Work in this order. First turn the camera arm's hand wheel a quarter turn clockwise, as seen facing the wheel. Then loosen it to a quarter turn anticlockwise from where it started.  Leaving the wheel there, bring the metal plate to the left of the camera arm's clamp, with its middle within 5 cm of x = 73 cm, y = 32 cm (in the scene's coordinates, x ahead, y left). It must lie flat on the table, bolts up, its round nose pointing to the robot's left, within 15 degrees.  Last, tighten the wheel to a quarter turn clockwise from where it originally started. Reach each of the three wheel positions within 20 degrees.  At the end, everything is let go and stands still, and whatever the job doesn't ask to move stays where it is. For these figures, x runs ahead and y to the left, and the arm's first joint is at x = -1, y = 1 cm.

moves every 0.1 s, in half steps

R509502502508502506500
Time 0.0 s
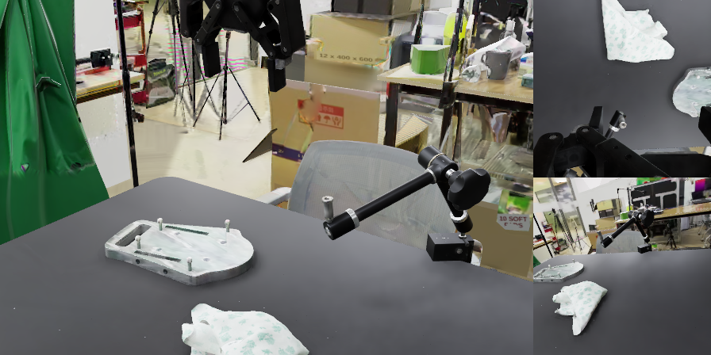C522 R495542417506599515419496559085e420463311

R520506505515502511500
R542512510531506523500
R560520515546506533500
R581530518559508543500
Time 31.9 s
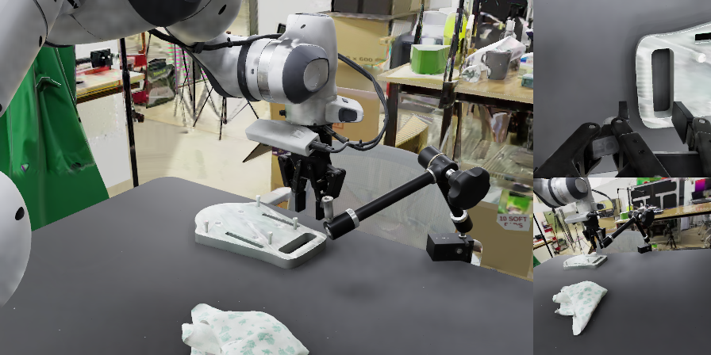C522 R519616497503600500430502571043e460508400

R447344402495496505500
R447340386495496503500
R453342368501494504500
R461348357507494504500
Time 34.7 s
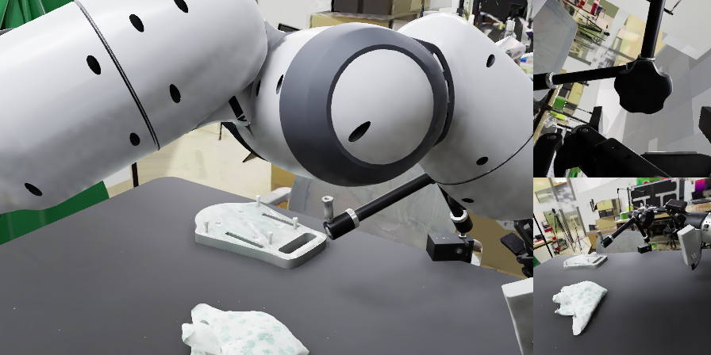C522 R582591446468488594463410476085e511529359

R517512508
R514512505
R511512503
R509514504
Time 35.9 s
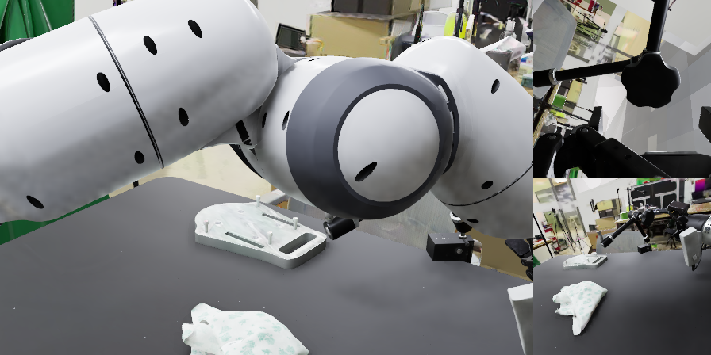C522 R585593447469486594464410475085e512534358

R496502501
R496502499
R496502499
R496500499
R496500499
R496500499
R496500501
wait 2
R492496510500498500500
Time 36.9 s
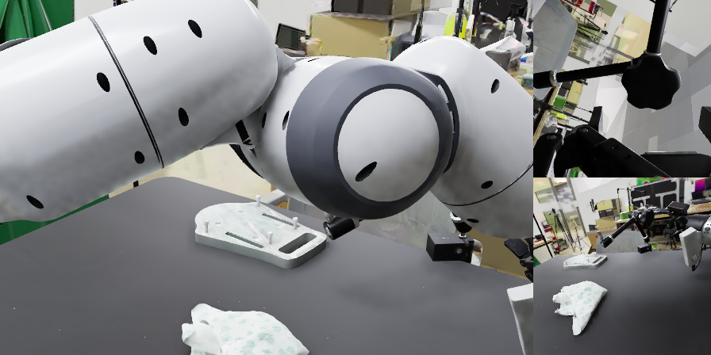C522 R584593447468487594464410475085e512534358

R487494520
R479488537504492501500
R472482551509486502500
R470480558513480503500
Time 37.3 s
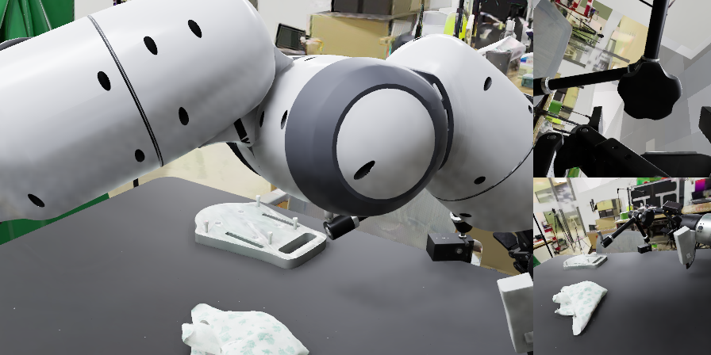C522 R582592451466485593465410473085e511534359

R470482560515476502500
R471490553513480503500
R473496546511484501500
R478498533508488500500
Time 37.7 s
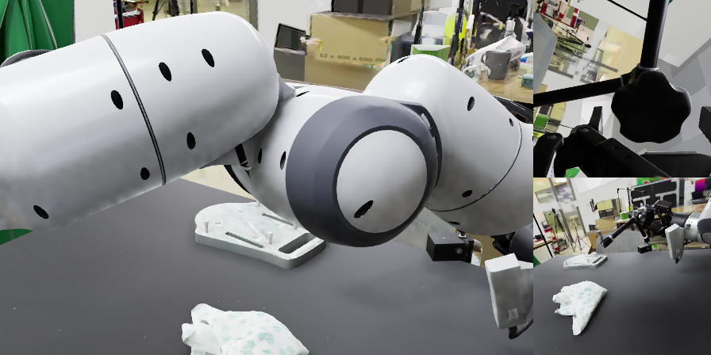C522 R577589461459481589469411467085e511541362

R484494525508492500500
R491494513506494500500
R497496505506496500500
R500498500504498501460
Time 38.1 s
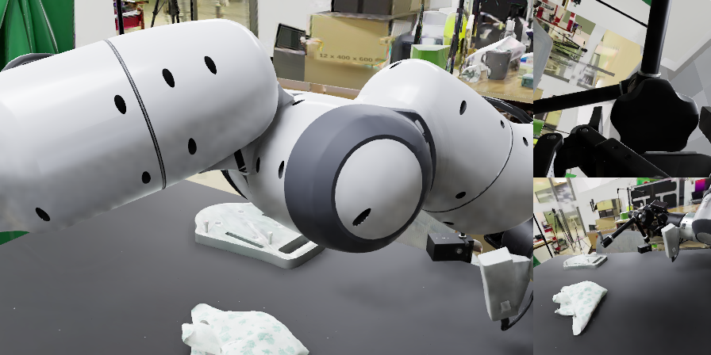C522 R575589464457480588470411465085e510542363

R501498498504498501460
R501500498504498501460
R501500498504498501460
R502500499498494515460
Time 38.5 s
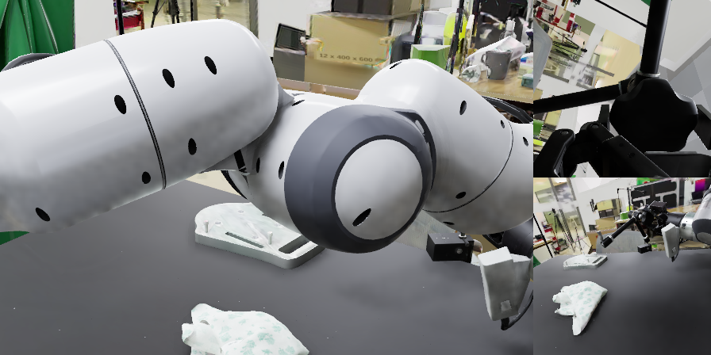C522 R575588464457480588470411465074e510543363

R502500499489492530460
R502500499476484558490
R502500499464480582490
R502500499456476598490
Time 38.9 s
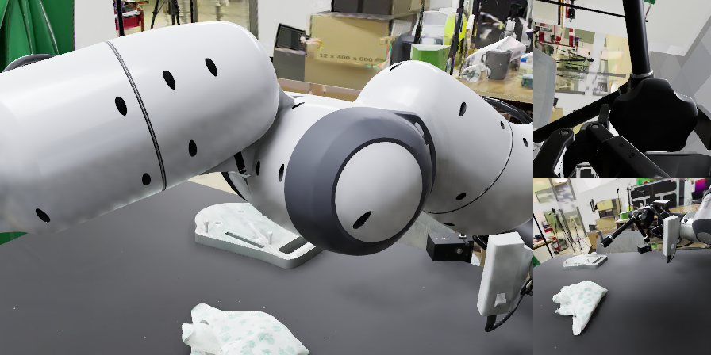C522 R575588464456480588500402478074e510543363

R501500498452474608490
R501500498449474613490
R501500498449474615490
R501500498447474615490
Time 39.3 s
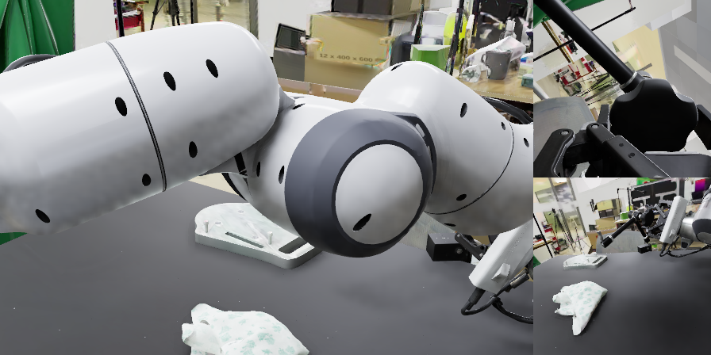C522 R575588464456481588554416509074e510543363

R501500498447474615490
R501500498448474617490e506510484
R501500498446474618490
R501500498446474618490
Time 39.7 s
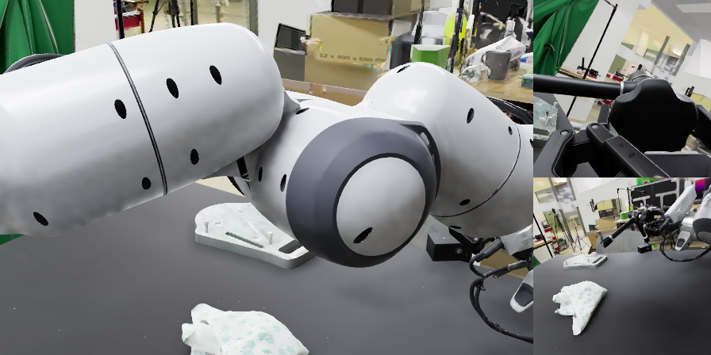C522 R575589464455481587584457534074e511543362

R502500499446474618490
R502500499446476618490
R501500498446476618490
R501500498446476618490
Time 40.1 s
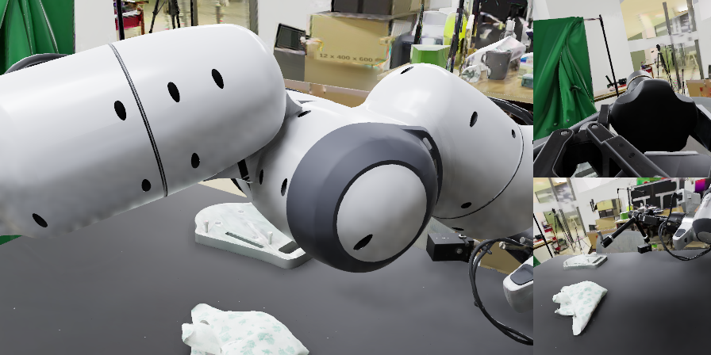C522 R575589464455481587582529549074e511543361

R503500497446474618490
R503500497448476611490
R503500497452478601490
R503500497463482578490
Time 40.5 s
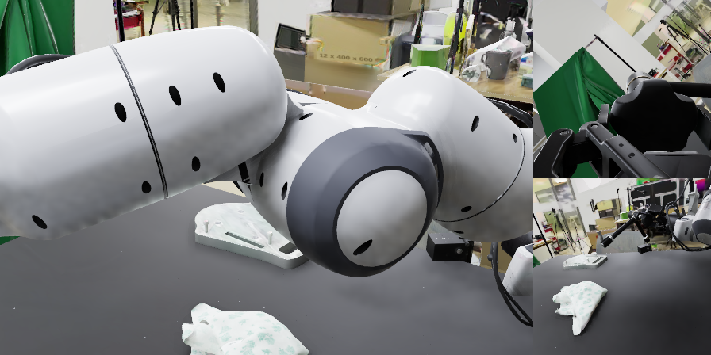C522 R575588464455479587547578542074e511544361

R503500497472486559490
R503500497483492538490
R503500497491496521490
R503500497497498511514
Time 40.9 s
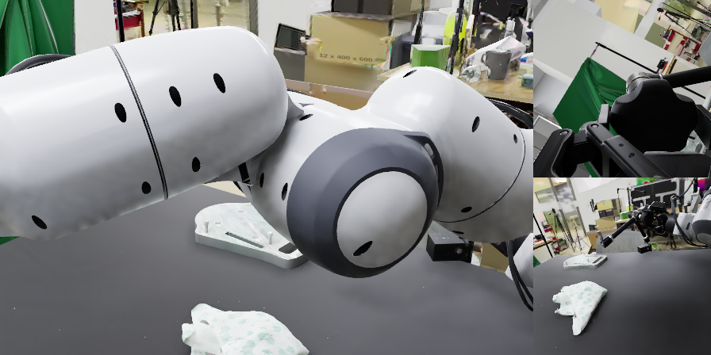C522 R575588464456479587529589536074e511544361

R503500497498500507512
R503500497499500504512
R503502495499500502507
R510506483
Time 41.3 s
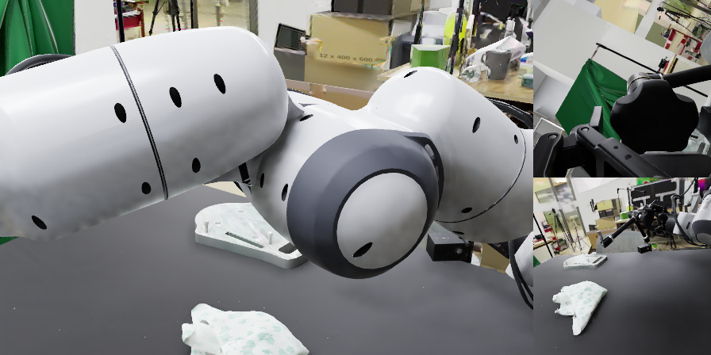C522 R575588464456479587527589536085e511544360

R517508471498504501500
R528514449495512497500e511462470
R534520433491518496500
R534518425490522494500
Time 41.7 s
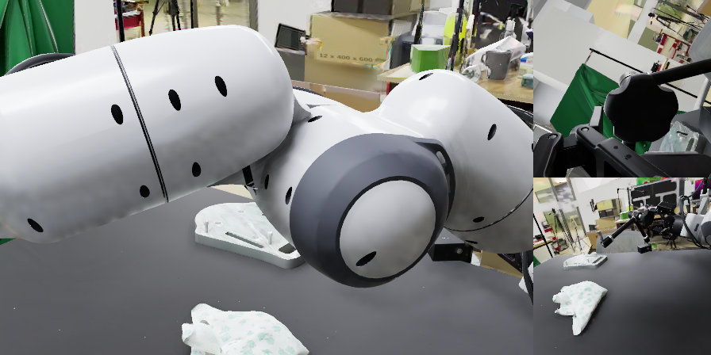C522 R580592457460482590528591531085e512542357

R530510426490522492500
R518502442492516492500
R507500457494510491500
R498500476494506491500
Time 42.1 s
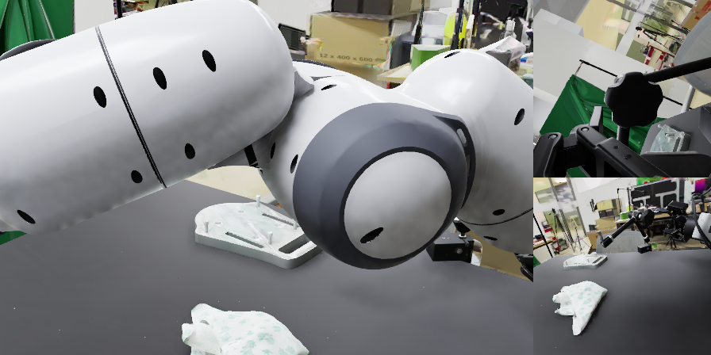C522 R585593449467485593531591526085e514536353

R493502487496504493500
R490500494496502493500
R489500497498502492500
R491500496498502492500
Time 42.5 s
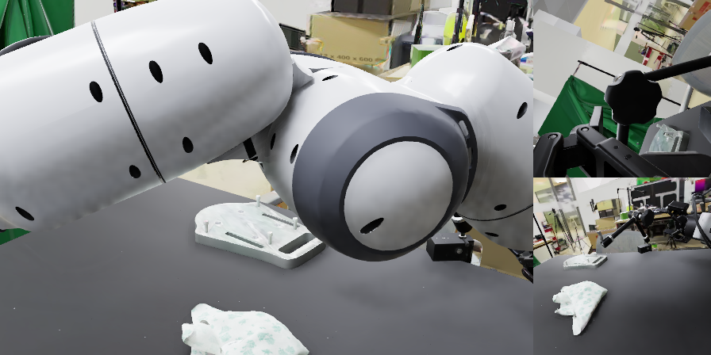C522 R585593448468485593531591525085e514534352

R491500498498502492500
R493500498497502495500
R494500500
R496500501
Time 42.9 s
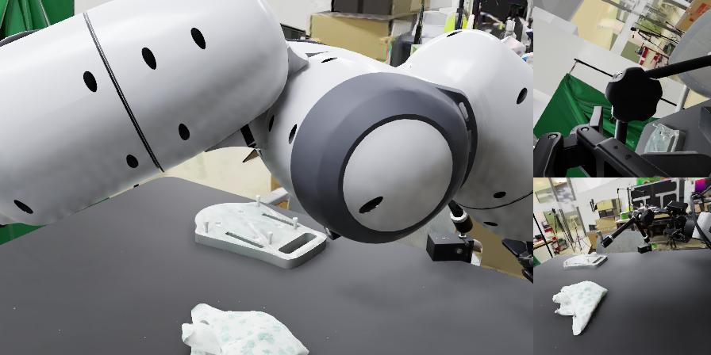C522 R584593447468487594534591524085e513532353

hold
hold
hold
hold
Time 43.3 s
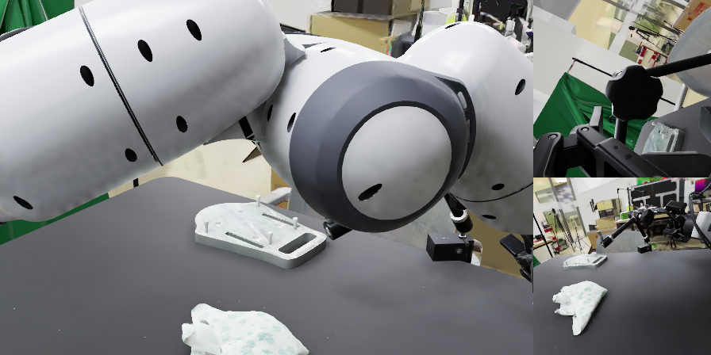C522 R583593447468488594534591523085e513531353

hold
R504500501
R504498501
R504498501
R504498501
R504498501
R504498501
R504498501
R504498501
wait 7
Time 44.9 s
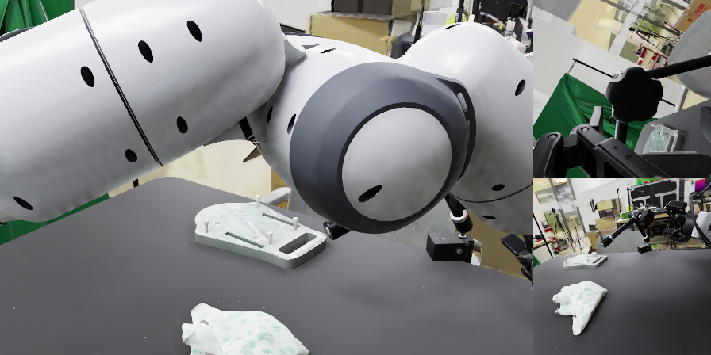C522 R584593448468488594535591524085e513531353

hold
hold
hold
hold
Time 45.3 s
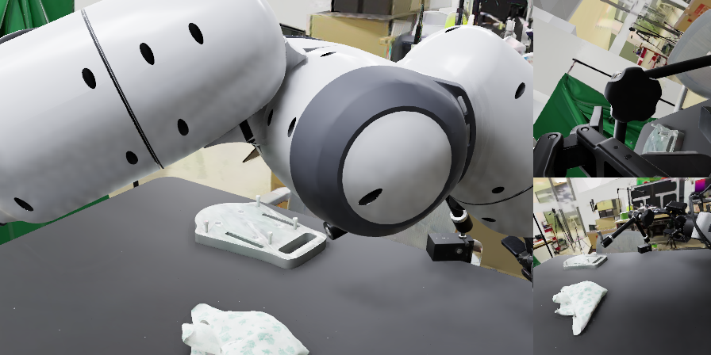C522 R584593448468488594535591524085e513531353

hold
hold
hold
hold
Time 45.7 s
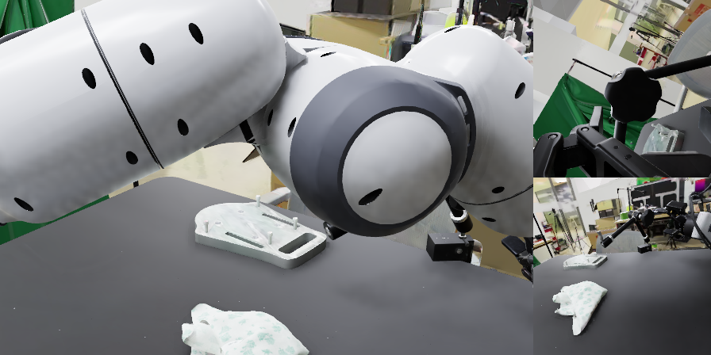C522 R584593448468488594535591524085e513531353

hold
hold
hold
hold
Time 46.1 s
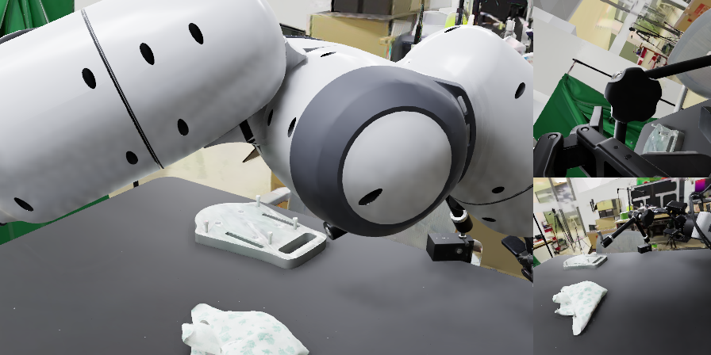C522 R584593448468488594534591524085e513531353

done
